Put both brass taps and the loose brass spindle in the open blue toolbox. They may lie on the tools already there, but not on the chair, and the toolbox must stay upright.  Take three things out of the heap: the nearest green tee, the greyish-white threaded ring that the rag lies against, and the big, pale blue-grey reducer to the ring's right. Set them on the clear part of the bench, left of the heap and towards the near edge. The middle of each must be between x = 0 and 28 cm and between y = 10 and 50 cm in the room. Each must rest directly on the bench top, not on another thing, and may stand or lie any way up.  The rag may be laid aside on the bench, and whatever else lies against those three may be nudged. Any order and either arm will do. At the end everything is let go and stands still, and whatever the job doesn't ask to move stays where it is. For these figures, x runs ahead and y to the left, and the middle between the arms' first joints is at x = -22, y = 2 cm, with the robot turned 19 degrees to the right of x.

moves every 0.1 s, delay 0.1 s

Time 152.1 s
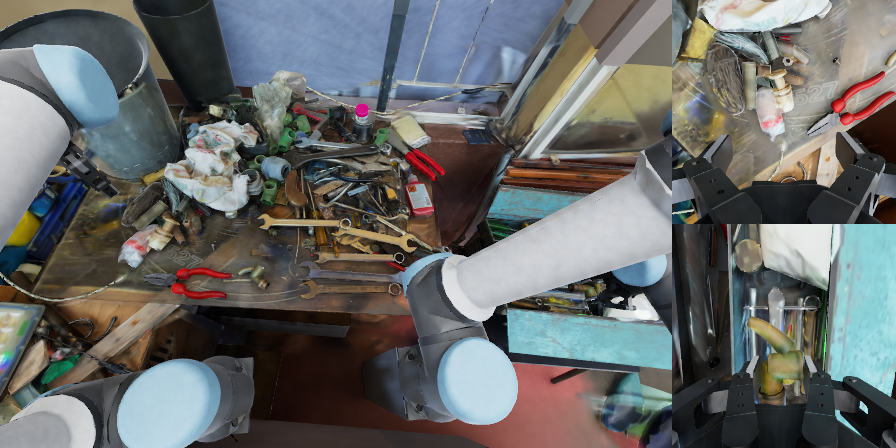C561 R671682300499600500493499400034 L390613332500600500579500439085

hold
hold
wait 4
R499506500
R499512499
R499518498
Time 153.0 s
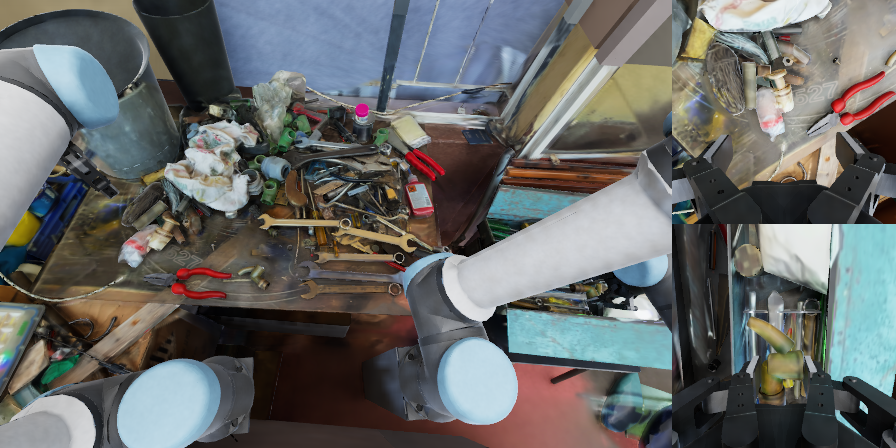C561 R672682300500600500493500400034 L390613332500600500579500439085

R498522497
R498518497
R498519498
R498520498
R499520499
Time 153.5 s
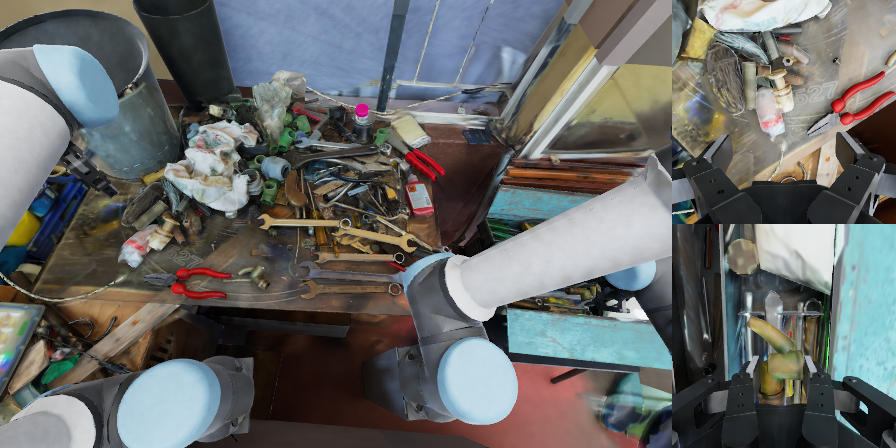C561 R672687300500600500493500400034 L390613332500600500579500439085

R499520499
R499518499
R498515499
R498512499
R498508499
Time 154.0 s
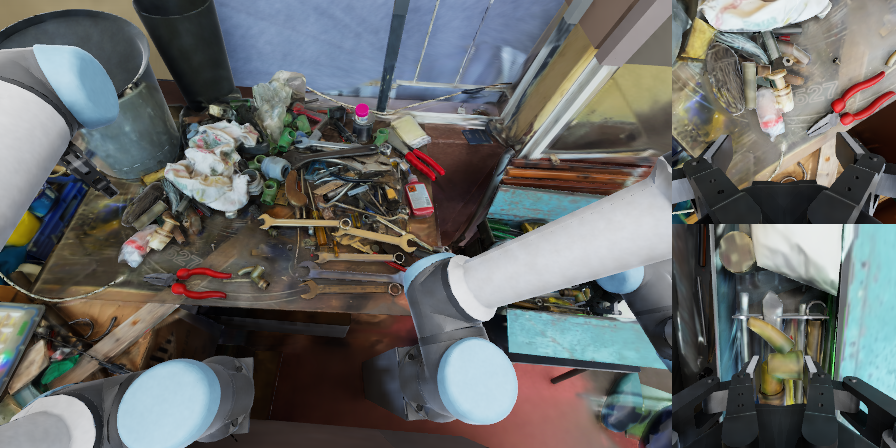C561 R672693299500600500493500400034 L390613332500600500579500439085

R498506499
R498504499500500500514
R498502499500500500513
R499501499500500500513
R499499499500500500513
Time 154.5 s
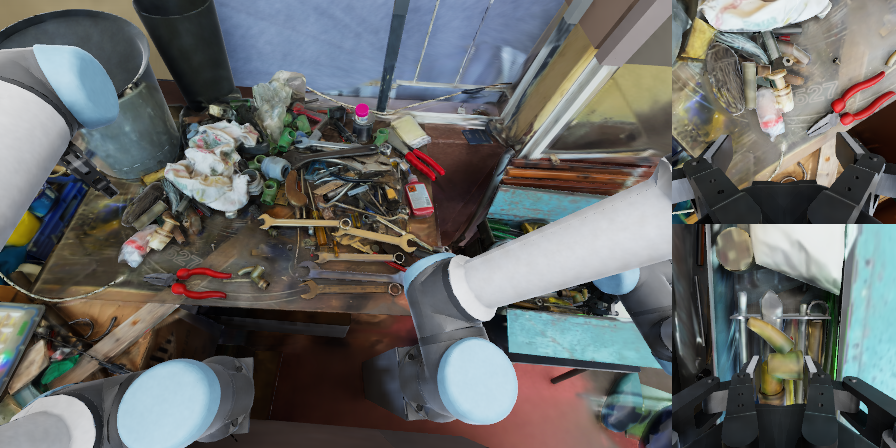C561 R672694299500600500493500400034 L390613332500600500579500439085

R499493499500500500513
R499487500
R499481500
R500477500
R500475500500500500509
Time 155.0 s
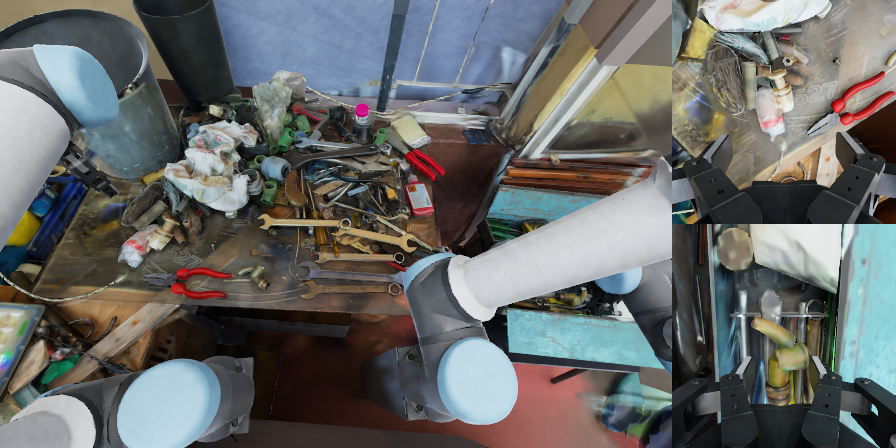C561 R672692299500600500493500400047 L390613332500600500579500439085

R500473500500500500509
R501473500500500500509
R501478500500500500509
R501484500
R502489500
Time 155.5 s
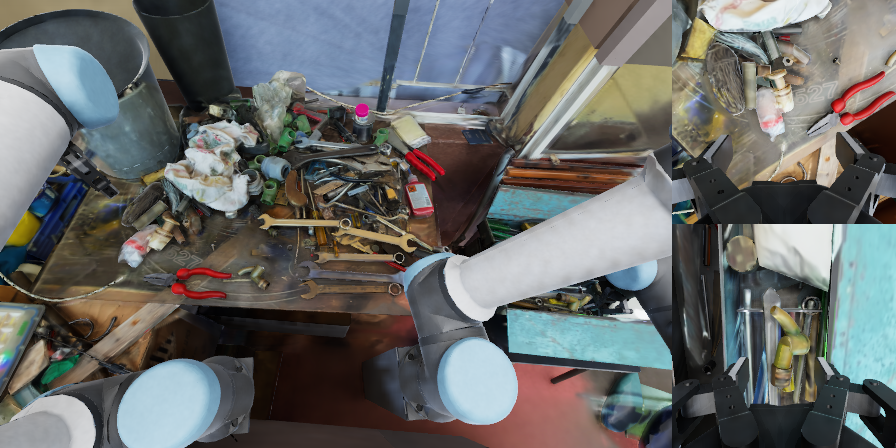C561 R671686299499600500493499400056 L390613332500600500579500439085

R502493500
R502495500
R502496500
R501498500
hold
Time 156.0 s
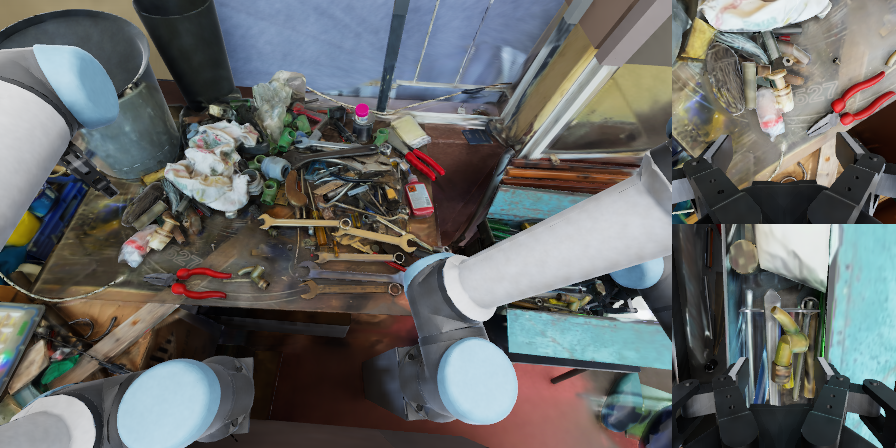C561 R672683299500600500493500400056 L390613332500600500579500439085

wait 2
R497499505500498500500
R487493516500495500500
R471485534500488500500
R450475554500481500500
R426466572500473500500
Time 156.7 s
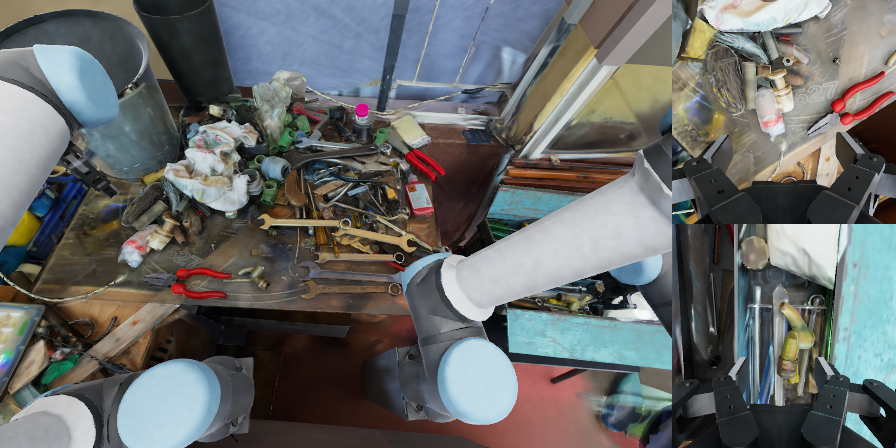C561 R669681303500600500497500400056 L390613332500600500579500439085

R400458585500466500500
R415466568500472501500
R396462569500468501500
R377460566500463501500
R398468550500470501500
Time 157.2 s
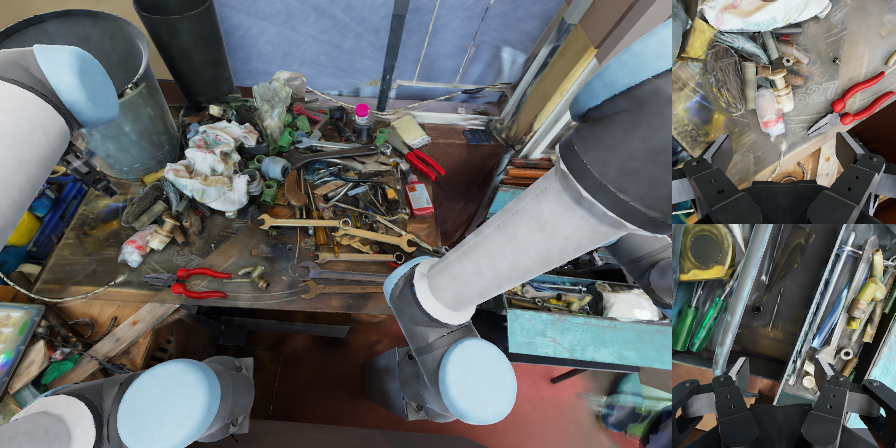C561 R645670325500600500526500404056 L390613332500600500579500439085

R376465547500464500500
R406476531500473500500
R384473527500467500500
R364471518500462501500
R387477511500468501500
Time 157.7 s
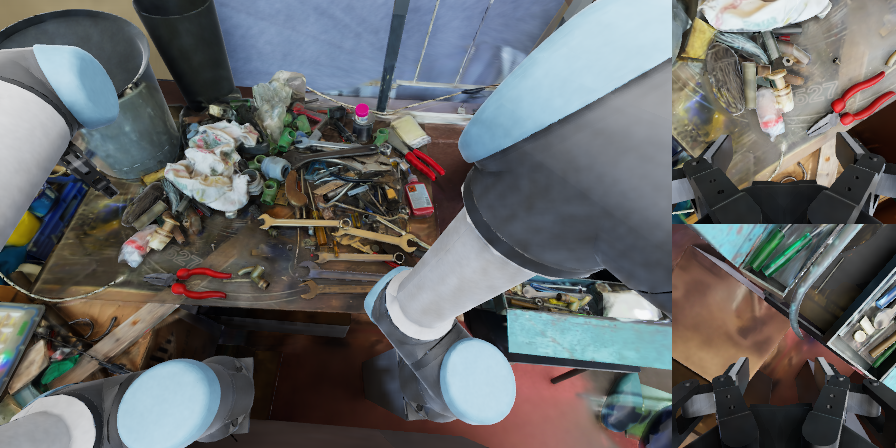C561 R609659339501600500560500420056 L390613332500600500579500439085

R372476500500464501500
R367477487500461500500
R394483485499469500500
R390484475499466500500
R393486465499466500500
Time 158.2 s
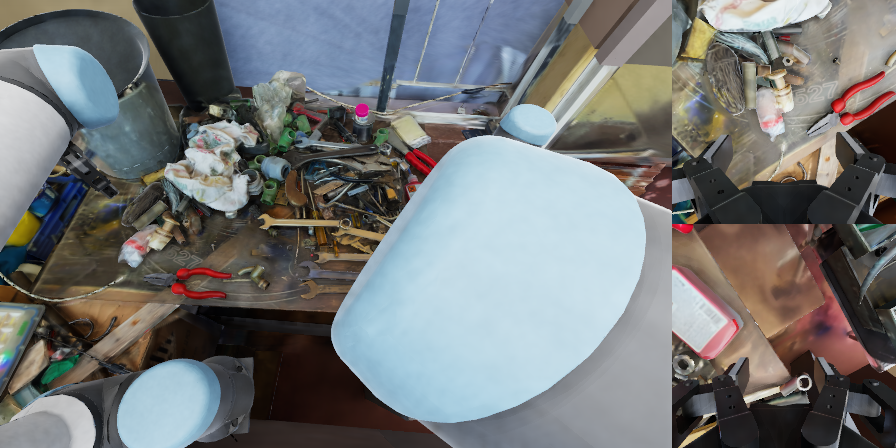C561 R576652340500600500583500444056 L390613332500600500579500439085

R395488458499465500500
R404490454499466500500
R421493456499471500500
R442496464499478500500
R463499475500486501500
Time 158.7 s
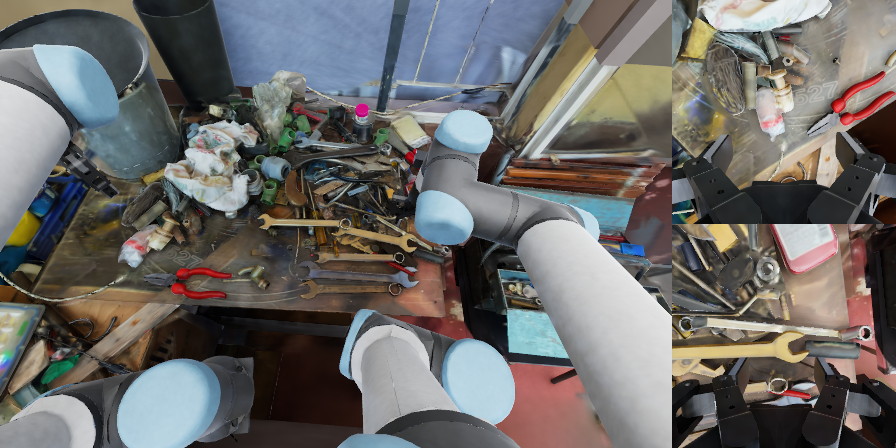C561 R545648328500600500597500477056 L390613332500600500579500439085

R479501484500492501500
R489502490500496501500
R494502494
R496502496
R497502497
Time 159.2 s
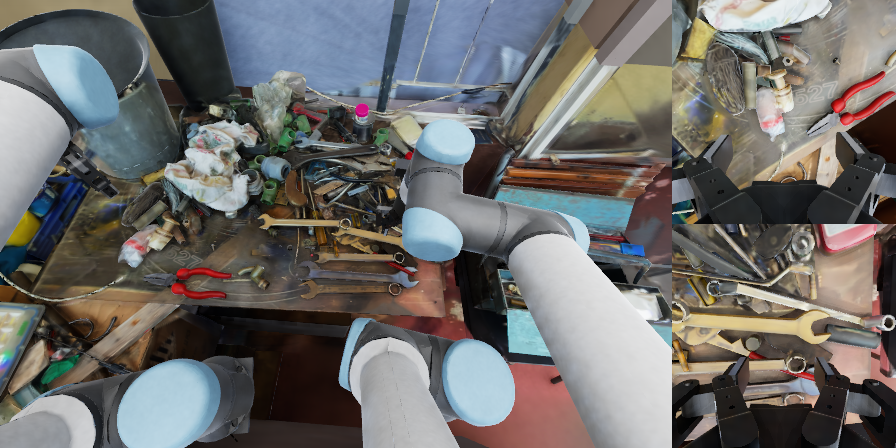C561 R540648325500600501599500484056 L390613332500600500579500439085

R498502498
R499502499
hold
hold
R497500502499498500500
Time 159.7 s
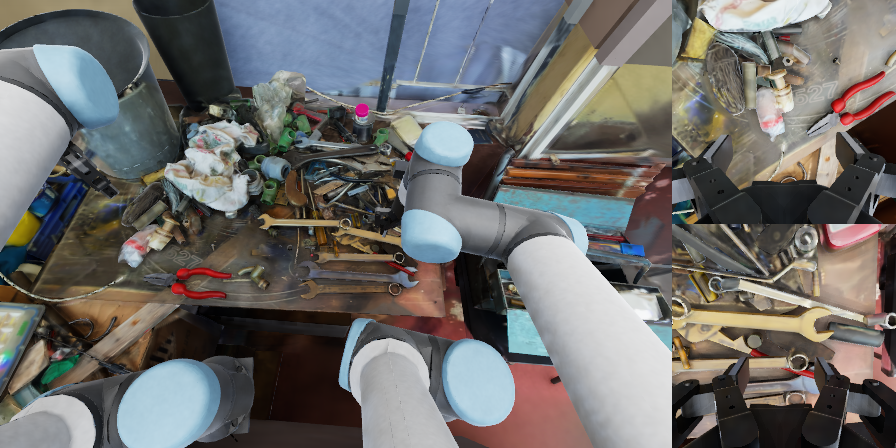C561 R539648324500600500599500484056 L390613332500600500579500439085

R488500505500493499500
R473500510500485499500
R454501515500476499500
R433504518500468500500
R412507518500460500500
R392512513500453500500
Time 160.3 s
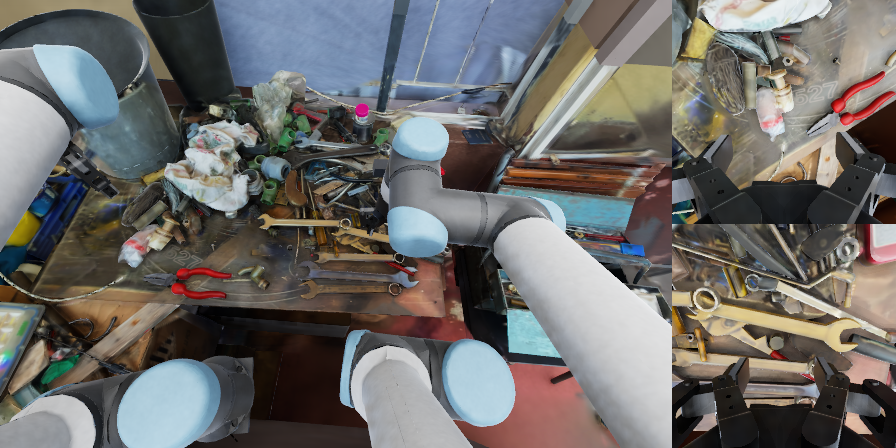C561 R529649327500600499600500502056 L390613332500600500579500439085

R375517503501448500500
R399514499501459500500
R391519488501458500500
R386523476501457500500
R379527463501455500500
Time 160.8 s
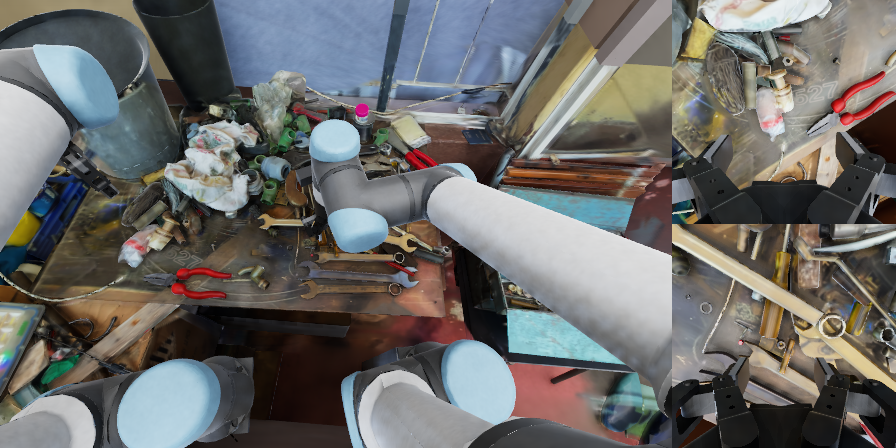C561 R497654328500600499588500547056 L390613332500600500579500439085

R403522467501464500500
R406524459501465500500
R415524456500468500500
R424523455500471500500
R439519462500477500500
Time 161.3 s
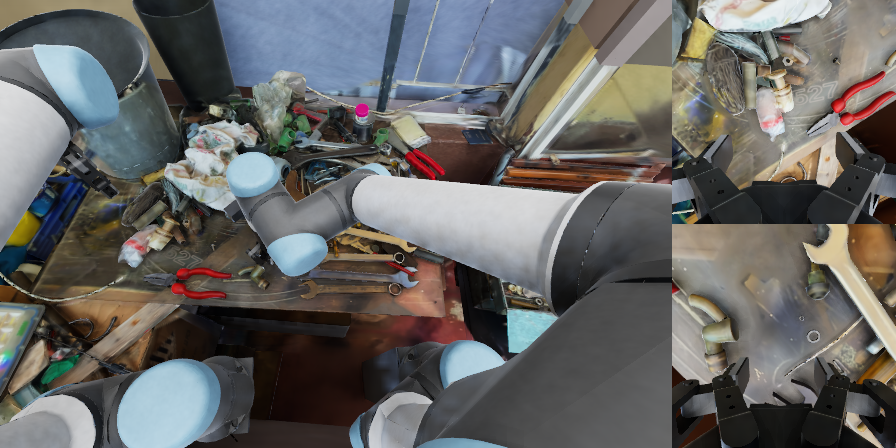C561 R465662315500600500561500579056 L390613332500600500579500439085

R459513473500484500500
R475508484501491500500
R486504493501495500500
R493502498
R496500501
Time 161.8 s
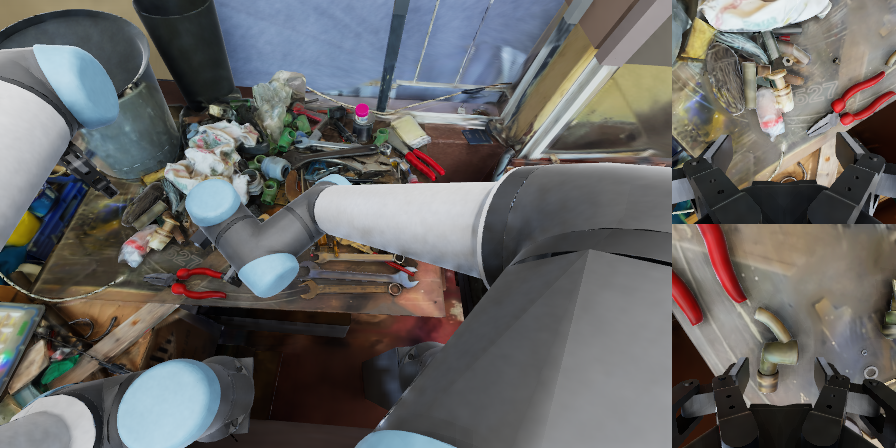C561 R455665308500600499550500587056 L390613332500600500579500439085

R498500502
R498499502
R499499502
hold
hold
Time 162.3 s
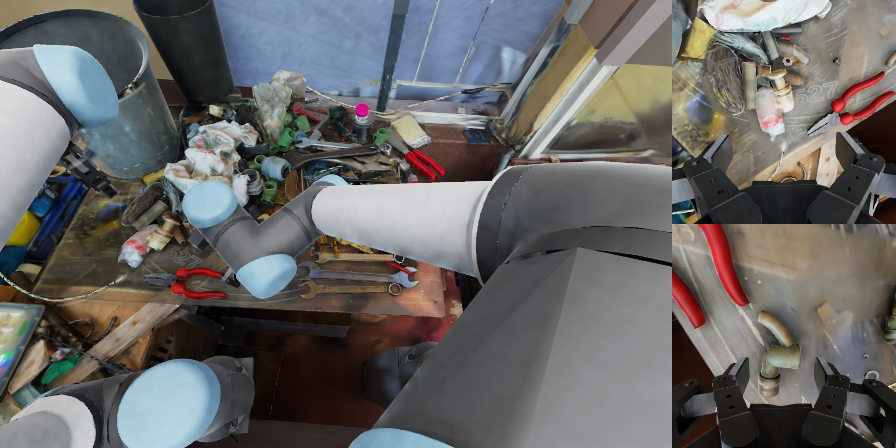C561 R454665309500600500549500587056 L390613332500600500579500439085

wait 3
R501503500
R501506500
R501509500
R501510499499501500500
R501511499
R501510499
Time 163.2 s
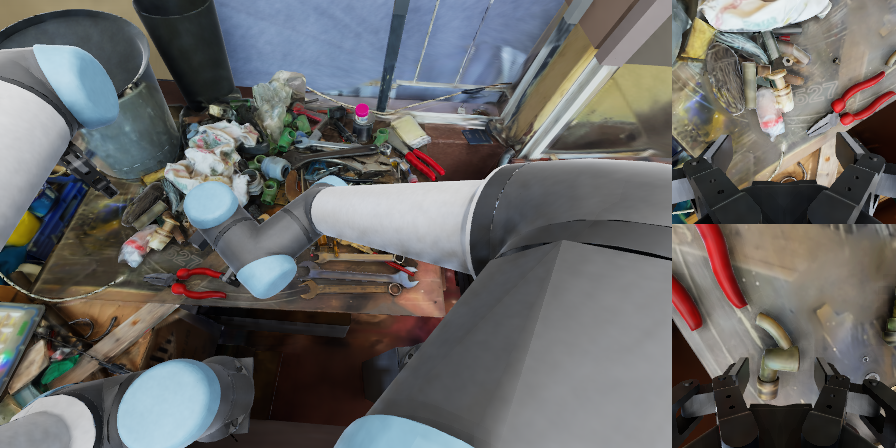C561 R454666309500600500549500587056 L390613332500600500579500439085

R501510499
R501509499
R501508499
R501508499
R501507499
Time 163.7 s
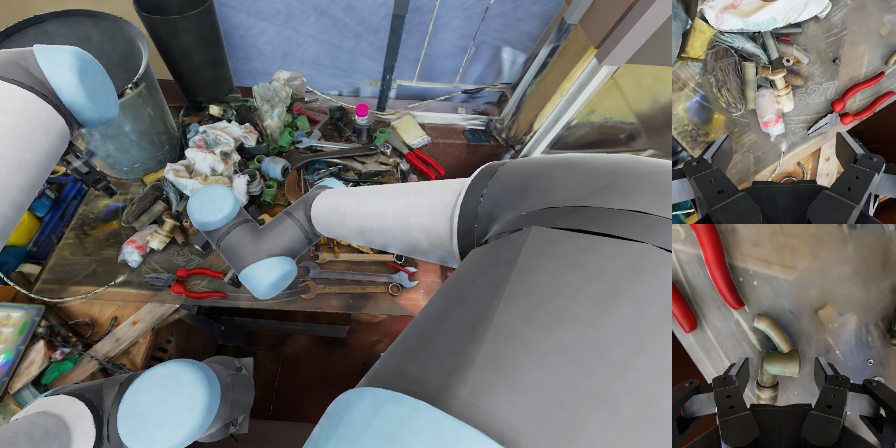C561 R454669309500600500550500587056 L390613332500600500579500439085

R501507499500501500500
R501506498
R501506498
R501506498
R501506498
